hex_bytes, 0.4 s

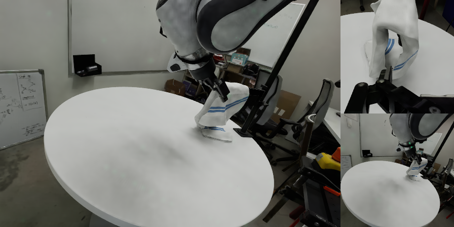R 204 147 546, 69 63 36, 47 0 -89, 87. Camera 360, 11 42 90, 97 -26 0

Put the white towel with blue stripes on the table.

7E37F0A46800800800008
